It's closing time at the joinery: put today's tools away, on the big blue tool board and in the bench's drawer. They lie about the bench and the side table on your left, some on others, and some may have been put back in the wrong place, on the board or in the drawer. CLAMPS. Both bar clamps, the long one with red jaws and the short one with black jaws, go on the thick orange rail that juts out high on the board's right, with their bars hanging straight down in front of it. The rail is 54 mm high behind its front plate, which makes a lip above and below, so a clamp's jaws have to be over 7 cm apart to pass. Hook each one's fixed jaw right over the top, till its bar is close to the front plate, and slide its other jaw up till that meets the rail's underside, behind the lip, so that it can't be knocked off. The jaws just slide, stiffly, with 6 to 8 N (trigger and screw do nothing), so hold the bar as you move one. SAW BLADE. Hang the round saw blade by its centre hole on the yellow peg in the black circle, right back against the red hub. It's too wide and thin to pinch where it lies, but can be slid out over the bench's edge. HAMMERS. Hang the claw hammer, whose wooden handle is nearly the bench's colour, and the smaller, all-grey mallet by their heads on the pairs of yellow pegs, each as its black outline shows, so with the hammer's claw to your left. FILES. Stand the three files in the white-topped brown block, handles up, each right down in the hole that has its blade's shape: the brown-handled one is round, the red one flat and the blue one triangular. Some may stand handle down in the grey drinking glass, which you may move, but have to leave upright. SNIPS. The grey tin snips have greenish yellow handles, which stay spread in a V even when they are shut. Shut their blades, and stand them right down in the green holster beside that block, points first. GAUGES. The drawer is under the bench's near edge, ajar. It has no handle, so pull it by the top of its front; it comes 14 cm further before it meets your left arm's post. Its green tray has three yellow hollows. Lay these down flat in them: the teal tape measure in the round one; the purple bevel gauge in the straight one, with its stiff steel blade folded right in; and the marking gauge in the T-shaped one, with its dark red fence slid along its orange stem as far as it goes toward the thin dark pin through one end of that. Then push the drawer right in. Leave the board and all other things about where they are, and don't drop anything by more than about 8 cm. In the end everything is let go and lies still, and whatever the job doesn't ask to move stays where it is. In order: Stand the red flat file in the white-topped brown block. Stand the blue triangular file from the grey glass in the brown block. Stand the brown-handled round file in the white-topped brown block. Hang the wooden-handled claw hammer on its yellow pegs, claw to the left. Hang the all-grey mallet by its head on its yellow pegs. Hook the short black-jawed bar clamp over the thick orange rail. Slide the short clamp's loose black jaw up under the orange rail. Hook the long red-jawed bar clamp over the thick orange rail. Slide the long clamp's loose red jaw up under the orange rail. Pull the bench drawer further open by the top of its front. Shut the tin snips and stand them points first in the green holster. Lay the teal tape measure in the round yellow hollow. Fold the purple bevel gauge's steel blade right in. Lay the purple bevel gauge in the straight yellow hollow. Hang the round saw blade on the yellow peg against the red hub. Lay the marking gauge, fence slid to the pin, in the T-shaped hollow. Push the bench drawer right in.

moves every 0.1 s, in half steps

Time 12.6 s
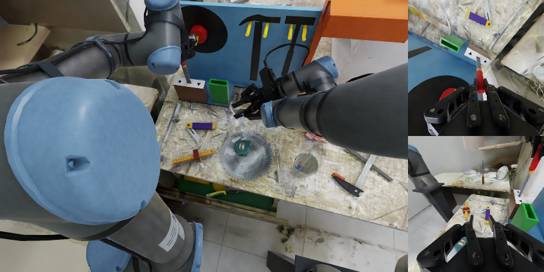C566 R502677350412545486488508599040 L457651395491594533404500472019

L500512500
L499506498
hold
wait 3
R514496483500502487500 L500512500
R529490464500504473500 L500526500
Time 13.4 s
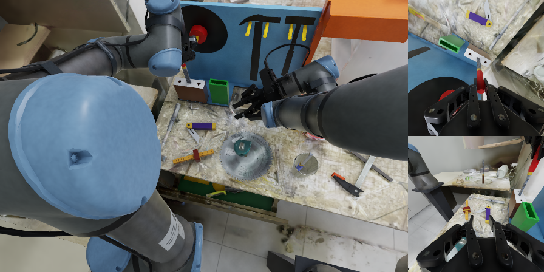C566 R503677349414549486489508599040 L457653395491594533404500472019

R556478429500508446500 L500538500
R570472408498510430500 L500542500
R584466397498512417500 L500542500
R587470401498512417500 L502542499
R591476408499512415500 L502536499
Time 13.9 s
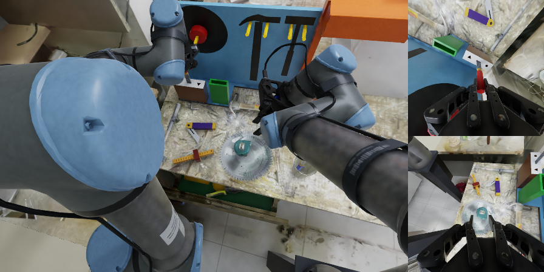C566 R521670328454588491504512599040 L457662395491594533404500472019

R594482415499512415500 L502532499
R595488428499512415500 L500526500
R597492435499512415500 L500524500
R595496446499510421500 L500522500
R588498453498510425500 L499522498
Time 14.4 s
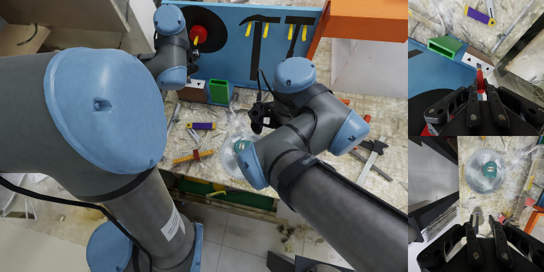C566 R543668312518598492519505598040 L457667396491594533404500472019

R565498466498508446500 L499514498
R544498474501506460500 L499508498
R521500487501502483500
R509502495500500492500
hold
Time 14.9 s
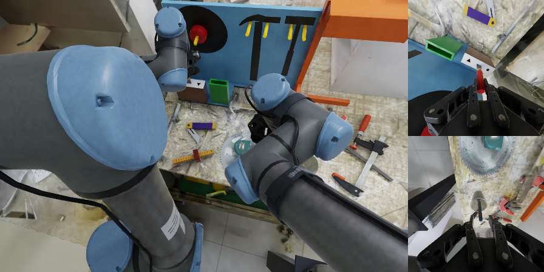C566 R551668308539591491523500597040 L457668395491594533404500472019

hold
hold
hold
L500500500500500500514
L500500500500500500508
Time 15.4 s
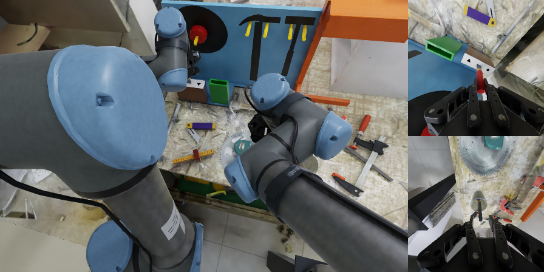C566 R551668308540591491523500597040 L457669395491594533404500472024

L500500500500500500508
hold
hold
hold
R501506502496512493500
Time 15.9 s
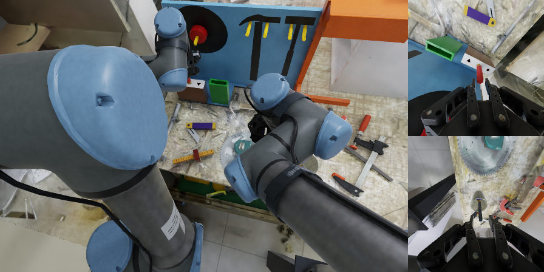C566 R551668308540591490523500597040 L457669395491594532404500472027

R502514506492524486500
R504526513483544472500
R505534515477556465500
R506538519473566458500
R505538517473566458500
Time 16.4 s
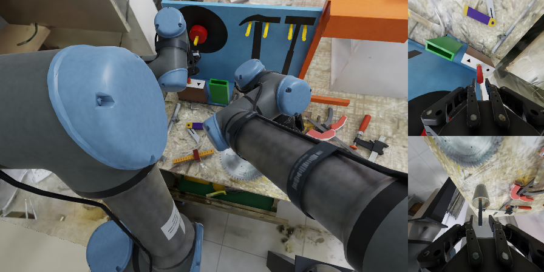C566 R552674311551576459559504580040 L457669395491594532404500472027

R509540510476556463500
R512542498483546470500
R518538484491526484500
R520532477496514493500
R523528472
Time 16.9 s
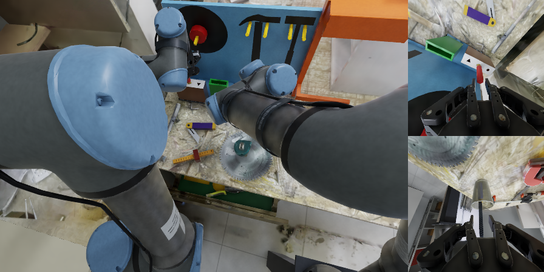C566 R555683310548562438579500562040 L457669395491594532404500472027

R521526473
R519526473
R518522476
R512512486
R507504494
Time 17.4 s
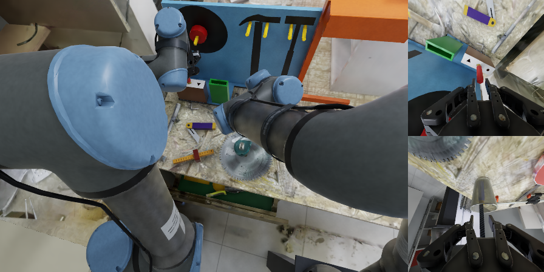C566 R559688305548562438579500561040 L457669395491594532404500472027

hold
hold
R500500500500500500461
R500500500500500500461
R500500500500500500461
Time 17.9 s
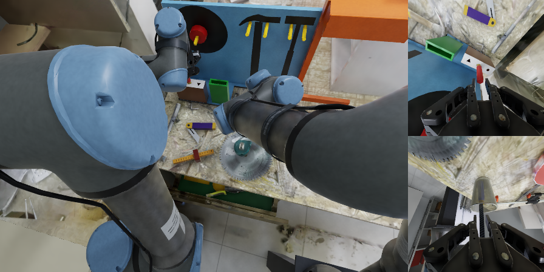C566 R559687305548562438579500561018 L457669395491594532404500472027

R500500500500500500476
R502476499500500500489
R502452499500500500489
R504412499500500500489
R504390499
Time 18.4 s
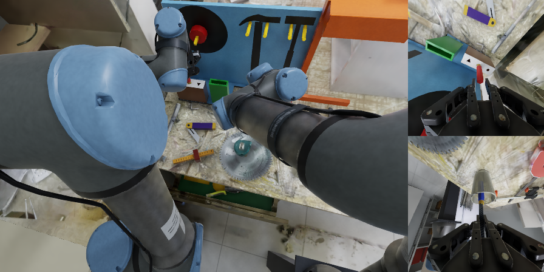C566 R559677304548561438579500561011 L457669395491594532404500472027

R506372498
R506370498
R485396513507494515490
R464420526514490531490
R428478545523484556490
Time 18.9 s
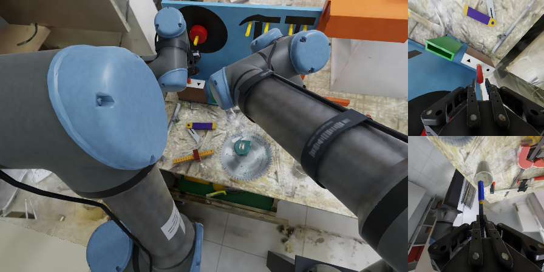C566 R556654307542571443576507565011 L457669395491594532404500472027

R408516557527480569490
R398546562529476577490 L500480500
R399544562529476577490 L500460500
R399544562529476577490 L501446475499494482500
R398542562529476577490 L501448448497488463500
